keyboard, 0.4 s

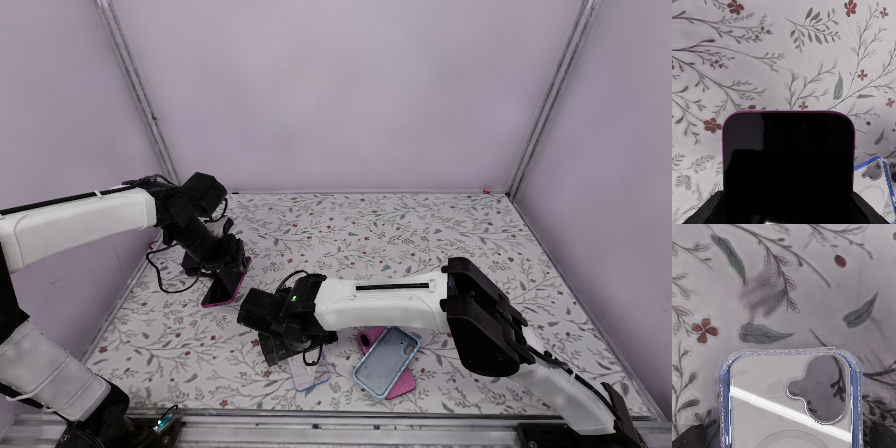R -92 634 364, -13 91 39, 93 -2 36, 93. L -244 530 471, 22 96 20, 98 -22 -2, 72. Camera 651, -1 65 76, 100 2 0

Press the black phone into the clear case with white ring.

R> d6 r48 L> d7 f2 s6 k1 q1 x41
